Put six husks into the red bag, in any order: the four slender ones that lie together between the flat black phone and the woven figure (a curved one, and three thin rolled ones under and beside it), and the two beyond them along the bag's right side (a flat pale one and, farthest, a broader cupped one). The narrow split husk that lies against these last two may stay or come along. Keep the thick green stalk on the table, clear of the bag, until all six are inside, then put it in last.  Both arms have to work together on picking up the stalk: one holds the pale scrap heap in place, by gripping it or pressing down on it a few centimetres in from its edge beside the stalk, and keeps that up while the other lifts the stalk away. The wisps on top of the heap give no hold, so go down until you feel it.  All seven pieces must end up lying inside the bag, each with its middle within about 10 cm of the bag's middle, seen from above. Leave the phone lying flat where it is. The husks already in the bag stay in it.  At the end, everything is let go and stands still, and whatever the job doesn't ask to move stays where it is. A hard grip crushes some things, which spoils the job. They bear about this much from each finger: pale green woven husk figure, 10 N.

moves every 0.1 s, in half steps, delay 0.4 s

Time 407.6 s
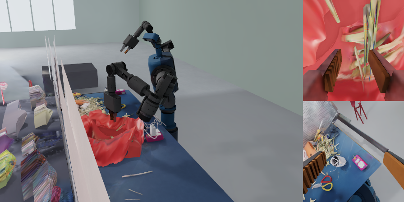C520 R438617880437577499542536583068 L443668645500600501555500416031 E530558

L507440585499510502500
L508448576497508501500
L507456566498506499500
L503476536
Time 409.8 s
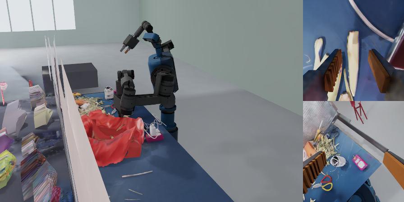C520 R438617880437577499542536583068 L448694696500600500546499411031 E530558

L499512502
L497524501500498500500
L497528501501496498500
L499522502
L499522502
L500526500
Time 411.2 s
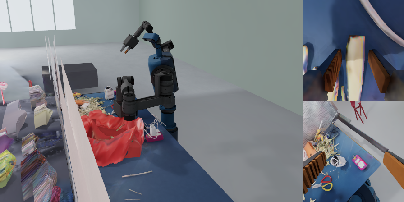C520 R438617880437577499542536583068 L448704696501600500547500412028 E530558

L500500500500500500493
L500500500500500500493
L500500500500500500495
L500502500500500500495
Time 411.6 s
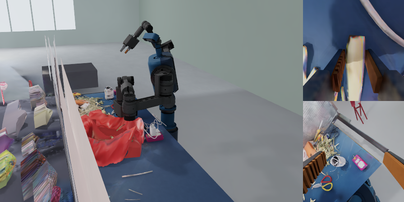C520 R438617880437577499542536583068 L448704696501600500547500412020 E530558

L501474503500500500507
L501448507
L505426528500494500500
L506410547500490500500
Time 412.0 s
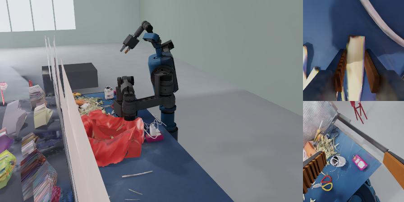C520 R438617880437577499542536583068 L448704696501600500547500412019 E530558

L504398534500492500500
L499392513499492502500
L501394498499490502500
L499392490499490502500
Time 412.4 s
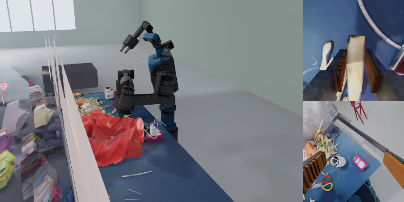C520 R437617880437577499542536583068 L449689702501600501551500414019 E530558

L496402463500488500500
L495416440500488500500
L494432433500490500500
L494448433500492500500
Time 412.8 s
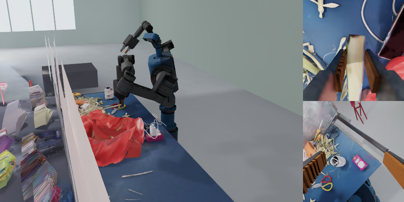C520 R438617880437577499542536583068 L449666703501600500558500418019 E530558

L495472463
L498494492
hold
hold
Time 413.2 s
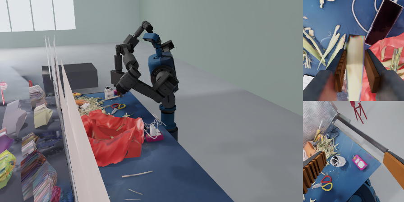C520 R438617880437577499543536583068 L448650689501600500563500422019 E530558

L497504494
L488514477504498500500
L477526455506496501500
L471540433506492501500
L473552418506490501500
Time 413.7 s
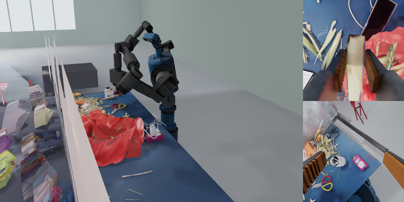C520 R438617880437577499542536583068 L447649687501600500564500423019 E530558

L479564403504488500500
L488572395502486501500
L500578390500486500500
L514574393497486498500
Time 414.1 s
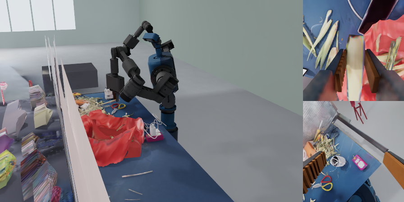C520 R438617880437577499543536583068 L442657674500600505567504426019 E530558

L526570400495486497500
L530556418495490497500
L529544436495492497500
L518524464496494500500
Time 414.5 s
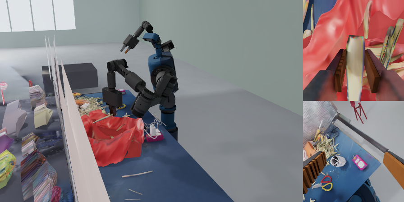C520 R438617880437577499543536583068 L442673651499600504574503432019 E530558

L505508487
hold
hold
hold
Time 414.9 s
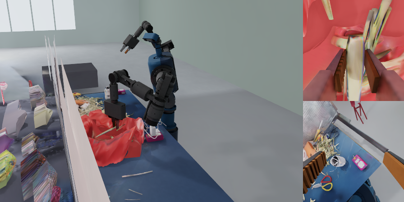C520 R438617880437577499542536583068 L447683638501600500578500437019 E530558

hold
L500512500
L500524500
L501528498
L501528498
L502528501501500498500
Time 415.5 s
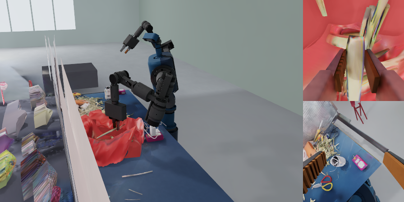C520 R438617880437577499542536583068 L447684637500600500578500437019 E530558

L502518501
L500512500
L498510499
L500506500500500500518
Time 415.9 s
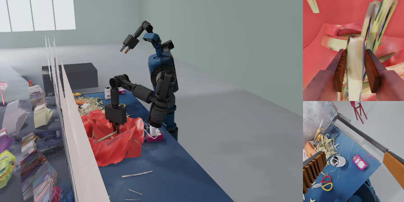C520 R438617880437577499542536583068 L447690637501600500578500437019 E530558

L501502498500500500518
L501500498500500500505
hold
hold
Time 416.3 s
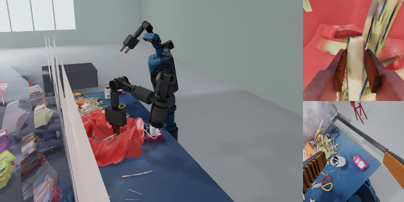C520 R438617880437577499542536583068 L447692637501600500578499437032 E530558

hold
L500476500
L499452502
L486430508499506502500
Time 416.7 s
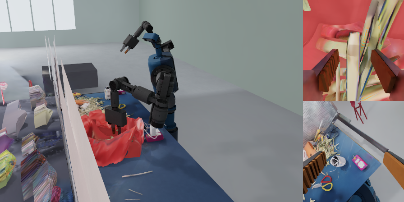C520 R438617880437577499542536583068 L447692637501600500578499437037 E530558

L474414513499510502500
L457422527499512502500
L441432536498516503500
L433438541498516503500
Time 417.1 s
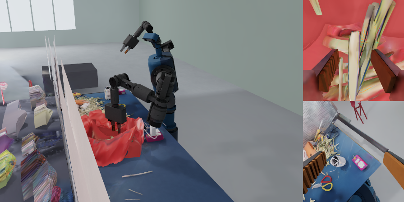C520 R437617880437577499542536583068 L446683638500600500577500436037 E530558

L430442543498516503500
L430444543498516503500
L433444542498514503500
L430442543498516503500
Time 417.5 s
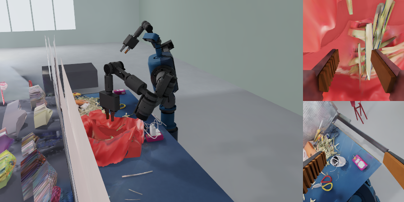C520 R437617880437577499542536583068 L434667644498600500570501429037 E530558

L430444543499516502500
L436450540499512502500
L445456536498512503500
L470474520499506502500
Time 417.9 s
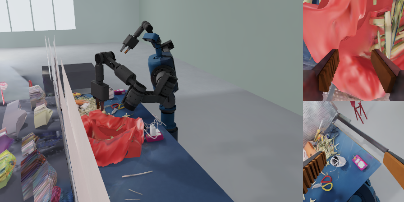C520 R437617880437577499542536583068 L419655653495600499561502420037 E530558

L494494506
hold
hold
hold
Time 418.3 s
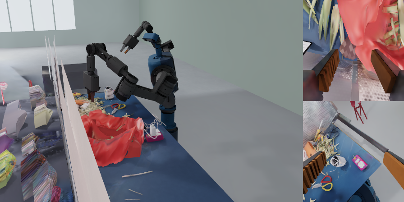C520 R438617880437577499543536583068 L408646660494600499553502415037 E530558

L483518506500504500500
L444568526499512502500
L408626545497522505500
L398672555496530507500
L412688558494534506500
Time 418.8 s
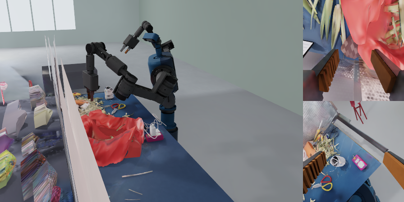C520 R438617880437577499543536583068 L407647660494600498553502415037 E530558

L437668551495532504500
L469608535496520502500
L491544516497506501500
L498508503
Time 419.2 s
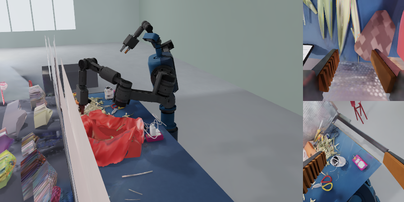C520 R437617880437577499542536583068 L387680670488599497534501406037 E530558

hold
hold
hold
L501512498
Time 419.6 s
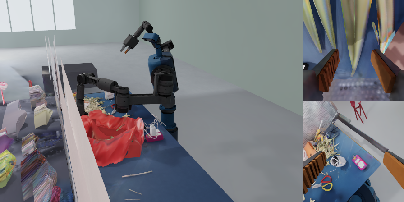C520 R438617880437577499542536583068 L383694675488599496526500403037 E530558

L503524499
L503528499
L503524499
L500524500
L500526500
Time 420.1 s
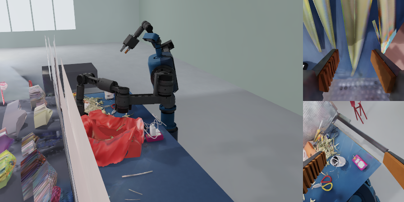C520 R438617880437577499542536583068 L383696675487599496525500403037 E530558

L502518501
L500512500
L500510500
L500506500500498500495
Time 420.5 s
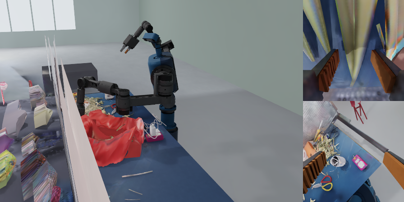C520 R438617880437577499542536583068 L383701675487599496525500403037 E530558

L500502500500498500495
L500500500500500500493
L500500500500500500493
L500500500500500500493
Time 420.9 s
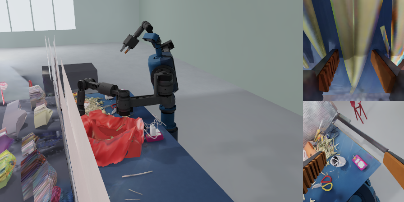C520 R438617880437577499542536583068 L383703675487599496526500403035 E530558

L500500500500500500493
L500500500500500500493
L500500500500500500495
L500500500500500500493
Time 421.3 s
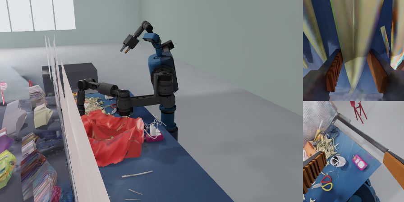C520 R438617880437577499542536583068 L383703675487599496526500403026 E530558

L500500500500500500507
hold
L500476500
L500450500
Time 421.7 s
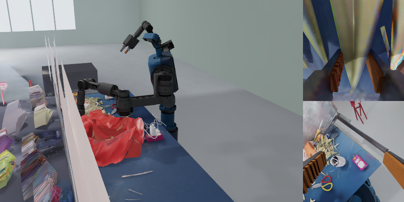C520 R438617880437577499542536583068 L383703675487599496526500403024 E530558

L500420500500494500500
L500400500502490501500
L504394497502488501500
L511396492500488500500
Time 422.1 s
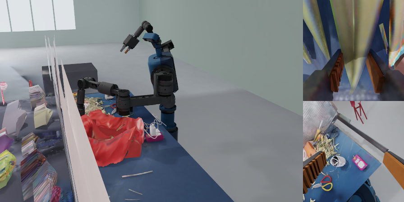C520 R438617880437577499542536583068 L382698675487599496526500404024 E530558

L531406481500488500500
L551418471500488500500
L565426458500488500500
L569438454500488500500
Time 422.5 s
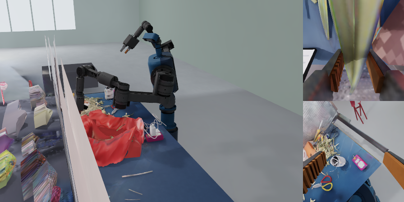C520 R438617880437577499542536583068 L384677674487599496534500406024 E530558

L572438453500488500500
L575438452500488500500
L575438452500488500500
L571440455500488500500
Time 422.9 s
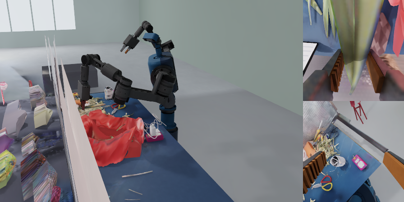C520 R438617880437577499543536583068 L397660667488599495543500410024 E530558

L574440454500490500500
L575438452502490501500
L565444458502490501500
L556452465500490500500
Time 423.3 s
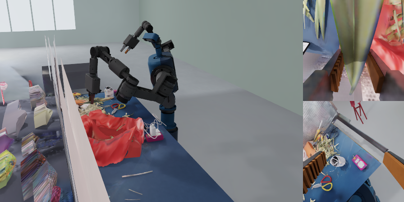C520 R438617880437577499543536583068 L413647657489599493552500414024 E530558

L531474481
L507494495
hold
hold
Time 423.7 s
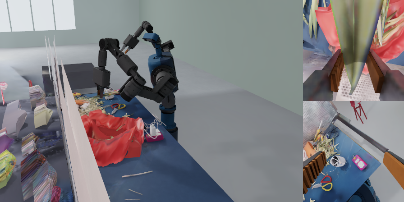C520 R438617880437577499543536583068 L427635648489599493558501419024 E530558

hold
L498512495
L495542476
L495580456503498499500
L500610443
L511626435503498499500
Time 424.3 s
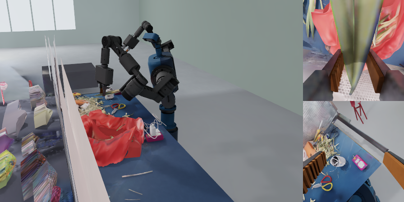C520 R438617880437577499543536583068 L428635647489599492559500419024 E530558

L525630434
L540622437
L545606447497500501500
L542578462
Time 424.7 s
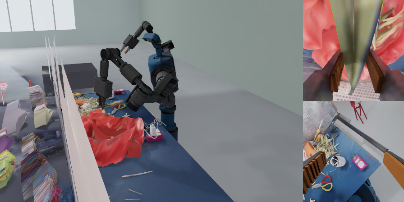C520 R438617880437577499543536583068 L428657636489599494559501419024 E530558

L531546478
L512516491
L503504499
hold
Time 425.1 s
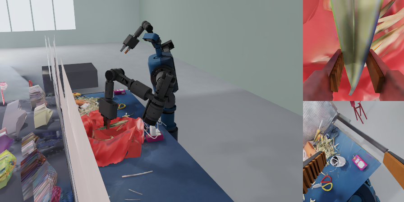C520 R438617880437577499543536583068 L437679625489599493559501419024 E530558

hold
hold
L498512499498500499500
L498524499
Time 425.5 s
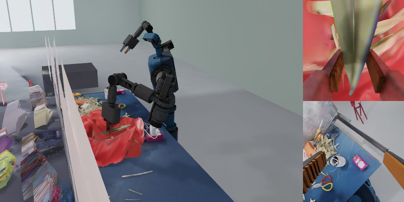C520 R437617880437577499542536583068 L439682623489599493559501419024 E530558

L500528500
L500526500
L501526498498500499500
L501518498
L500510500
L500510500
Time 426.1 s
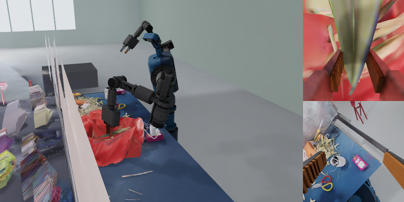C520 R437617880437577499542536583068 L438687623490599492559500419024 E530558

L500506500500500500518
L500500500500500500518
L500500500500500500505
hold
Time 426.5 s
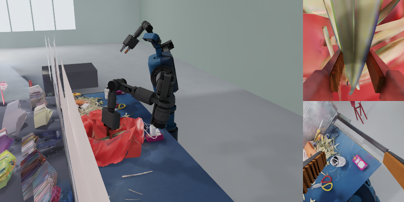C520 R437617880437577499542536583068 L438690623490599491559499419024 E530558

hold
hold
L498474503
L498448508
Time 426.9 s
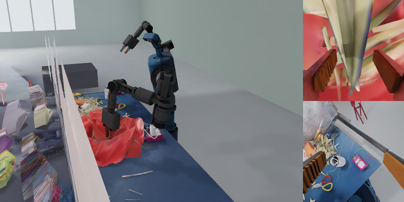C520 R437617880437577499542536583068 L438690623490599491559499419042 E530558

L490430531502494501500
L482418552503488502500
L478424572504486500500
L474436582504484500500
L473438586504486500500
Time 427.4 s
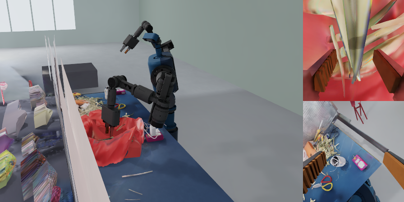C520 R437617880437577499542536583068 L437681626490599492561500421042 E530558

L474438586504486500500
L474440586504486500500
L472438587504484500500
L476444579503486499500
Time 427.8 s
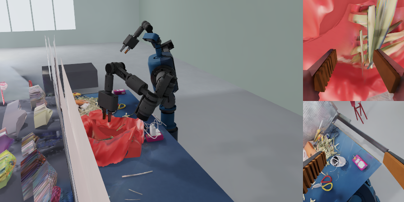C520 R437617880437577499542536583068 L432666643490599494571503429042 E530558

L480452569503488499500
L489474540502494501500
L497494510
hold
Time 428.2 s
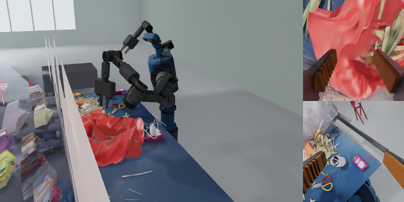C520 R437617880437577499542536583068 L427653660491600497579505439042 E530558

hold
hold
R497498498
R484496491
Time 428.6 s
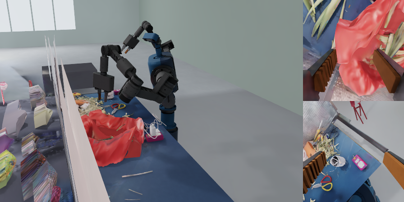C520 R438617880437577499543536583068 L425649665490600497581506442042 E530558

R470494483499498497500
R456492473500496496500
R440492460500494496500
R425496446498494495500
R413502433497492494500
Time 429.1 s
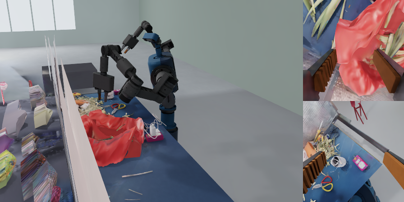C520 R435616878437578499542535583068 L425649666490600497581506442042 E530558

R404514417498490492500
R399528402496490491500
R393544383494488490500
R396560371493488492500
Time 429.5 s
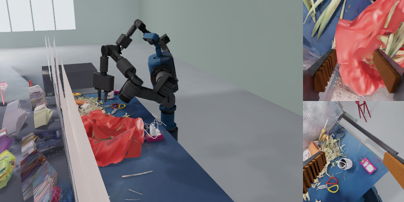C520 R419615868440580495540535585068 L425649666490599497581506442042 E530558

R401578358491488491500
R412598341491486488500
R430610335489486487500
R447622324487486486500
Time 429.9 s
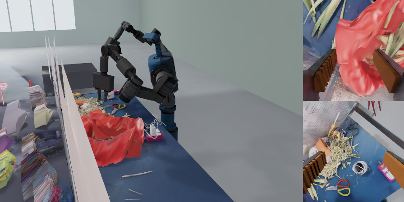C520 R396623844446583487536537586068 L425649666490599497581506442042 E530558

R466628323486488488500
R486626327484488487500
R503626330484488487500
R519614343486490488500
